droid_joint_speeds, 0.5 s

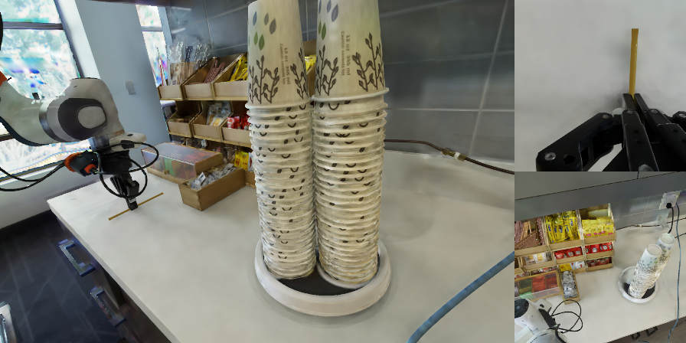R joints 9 3 18 -144 -4 148 29, 415 219 13, 3 0 -100, -3 100 0, 5. Camera 201 -502 341, 67 64 -38, 65 -75 -11

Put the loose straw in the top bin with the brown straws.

[0.02, -0.01, 0.02, -0.01, -0.01, 0.01, -0.01, 0.95]
